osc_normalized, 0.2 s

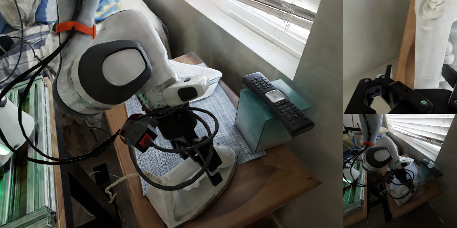R 372 -289 88, 12 -56 -82, -15 81 -57, 87. Camera 268 -477 524, 20 65 -74, 90 -42 -13

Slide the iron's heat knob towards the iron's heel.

[-0.017, -0.004, 0.001, 0.000, 0.000, 0.000, -1.00]
